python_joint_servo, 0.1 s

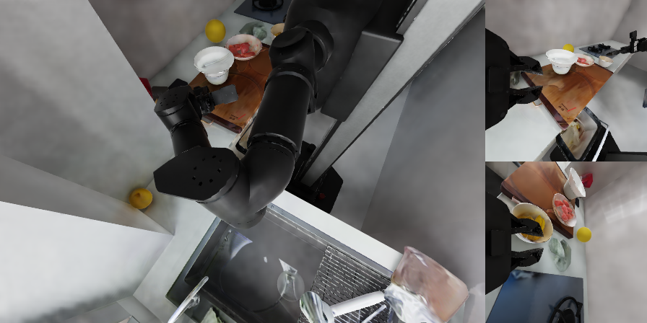R joints 13 -28 -54 -98 -1 38 87, 334 -538 297, 71 48 -52, 40 -88 -25, 30. L joints 107 73 86 -138 -9 -17 -25, 315 193 376, 36 -65 -67, -54 43 -72, 29. Camera -100 578 948, 25 -34 -91, -85 -52 -4
right.servo_j([0.228, -0.481, -0.942, -1.705, -0.025, 0.667, 1.522])
right.gripper.move(0.030)
left.servo_j([1.871, 1.279, 1.509, -2.416, -0.157, -0.303, -0.439])
left.gripper.move(0.029)

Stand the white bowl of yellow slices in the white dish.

right.servo_j([0.243, -0.477, -0.897, -1.682, -0.054, 0.630, 1.471])
right.gripper.move(0.024)
left.gripper.move(0.030)
